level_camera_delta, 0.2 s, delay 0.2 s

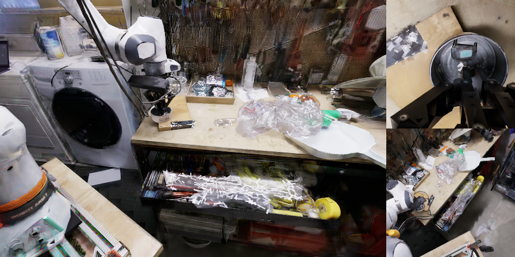R -143 410 679, -1 100 0, -94 -1 34, 12. Camera 453, -1 59 80, 100 2 0

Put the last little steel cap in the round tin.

R499496495500500499488
